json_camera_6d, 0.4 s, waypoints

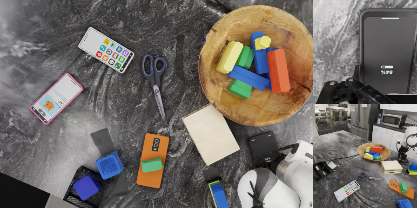R 351 179 960, -1 -1 100, -96 28 0, 88. Camera 972, 0 1 -100
{"arm": {"position": [0.351, 0.179, 0.960], "rotation": [0.275, 0.961, 0.007, -0.961, 0.275, -0.003], "gripper": 0.088}}

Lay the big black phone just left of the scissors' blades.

{"arm": {"position": [0.354, 0.177, 0.962], "rotation": [0.281, 0.960, 0.007, -0.960, 0.281, -0.005], "gripper": 0.088}}
